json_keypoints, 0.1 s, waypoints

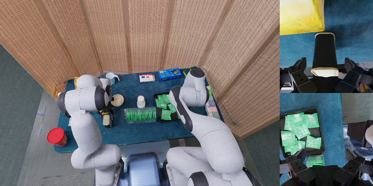R 323 -253 317, -2 0 -100, -100 -1 2, 85. L 340 299 68, -66 2 -75, -4 -100 1, 82. Camera -152 1 1215, 54 3 -84, 2 -100 -2
{"right": {"points": [325.5, -253.4, 437.5, 375.2, -252.9, 316.3, 270.3, -253.4, 318.7]}, "left": {"points": [418.7, 296.4, 158.4, 337.4, 247.9, 68.8, 341.9, 349.7, 67.5]}}

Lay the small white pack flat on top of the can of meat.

{"left": {"points": [418.9, 296.4, 157.7, 338.8, 248.3, 66.6, 344.0, 350.5, 65.6]}}
